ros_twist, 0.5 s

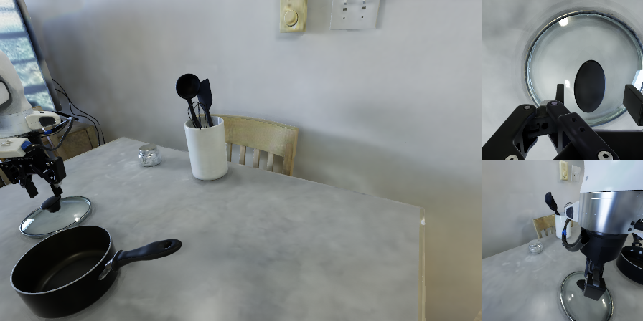R 500 274 85, -2 -1 -100, -50 87 0, 62. Camera 287 -469 443, 75 48 -46, 51 -86 -6

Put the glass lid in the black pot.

twist: {linear: {x: 0.000, y: -0.001, z: -0.037}, angular: {x: -0.01, y: 0.00, z: 0.00}}
gripper: {position: 0.052}
